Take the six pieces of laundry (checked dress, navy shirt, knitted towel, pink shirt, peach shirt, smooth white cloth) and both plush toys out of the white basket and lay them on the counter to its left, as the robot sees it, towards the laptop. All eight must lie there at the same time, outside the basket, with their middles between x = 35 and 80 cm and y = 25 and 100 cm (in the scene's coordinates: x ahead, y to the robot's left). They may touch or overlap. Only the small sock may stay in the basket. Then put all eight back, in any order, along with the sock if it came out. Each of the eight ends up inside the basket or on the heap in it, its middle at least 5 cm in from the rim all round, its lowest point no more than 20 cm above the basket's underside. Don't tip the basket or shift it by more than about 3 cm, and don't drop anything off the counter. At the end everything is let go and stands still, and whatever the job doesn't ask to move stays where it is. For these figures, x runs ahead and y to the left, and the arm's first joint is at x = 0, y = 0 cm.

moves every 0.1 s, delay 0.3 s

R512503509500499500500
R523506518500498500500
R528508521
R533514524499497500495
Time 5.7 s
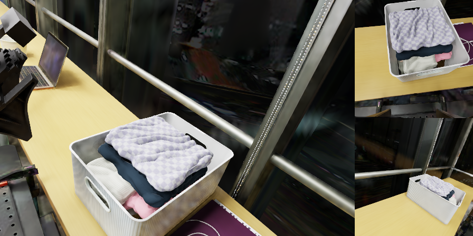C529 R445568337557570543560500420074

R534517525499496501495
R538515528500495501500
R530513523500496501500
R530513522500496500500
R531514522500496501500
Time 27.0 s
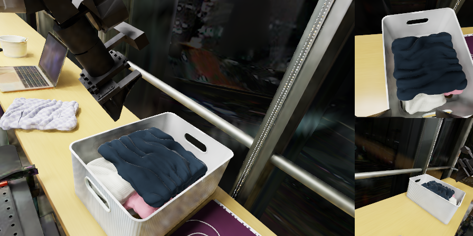C529 R477569363547581536561500421072

R512519492496503505500
R512520492496503505500
R513519492497503505500
R512520492497503506500
R510520493497502506500
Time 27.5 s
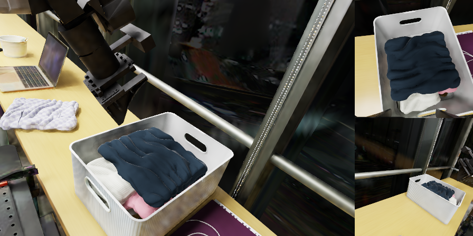C529 R479568360547581535559500419072

R507520496497502505500
R504521497497501505500
R504521498497501505500
R504521498497501505500
R504521498497501505500
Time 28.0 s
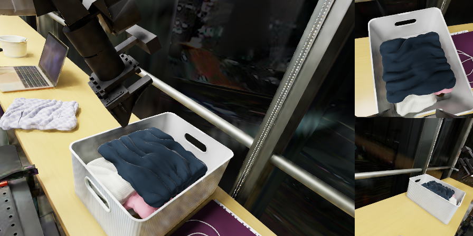C529 R482568359548581534557500418072

R503519498497501505500
R502514498497500504500
R501505499
R501496500
R501492501
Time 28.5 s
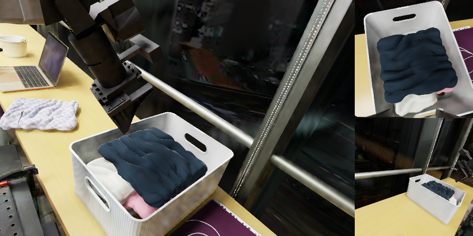C529 R482574358544584530557500418072

R501495501
R500497500
hold
R500498500
hold
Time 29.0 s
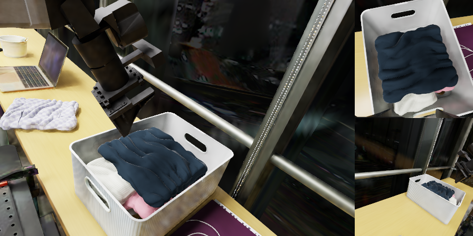C529 R483574358544584530557500418072

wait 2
R507508509502497498500
R515517518503494497500
R517520521503494496500
R524529528504492496491
R527535532505491495491
R530539537505489494500
R524528531505491494500
R523528531505491495494
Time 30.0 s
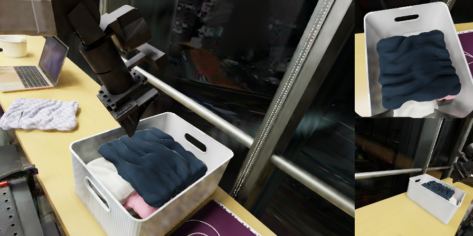C529 R487578362544583535562500422061

R523528533506491494495
R526530537506490494500
R524537534505491495500
R520540530504493496500
R514540524502495498500
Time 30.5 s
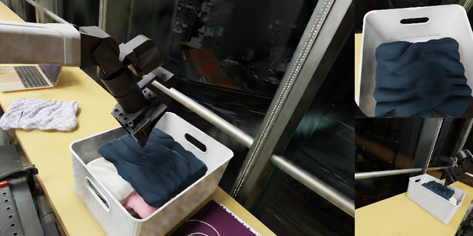C529 R495590370543581541569500428058

R512538521501496499500
R510534519501497499500
R508530518
R506519516502498498460
R506510515502498497460
